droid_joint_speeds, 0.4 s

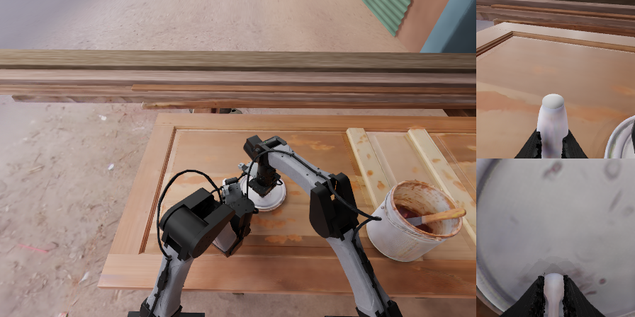R joints 32 144 130 -74 1 -15, 417 -9 31, 2 1 -100, 73 -68 1, 15. L joints -37 122 40 68 -54 -12, 417 122 69, 94 29 -15, 30 -95 2, 12. Camera -85 70 809, 65 1 -76, 2 -100 0

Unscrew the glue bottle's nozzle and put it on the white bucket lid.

[0.00, -0.01, -0.03, 0.02, 0.00, 0.00, 1.00, 0.03, 0.30, 0.04, 0.12, -0.01, 0.00, 1.00]
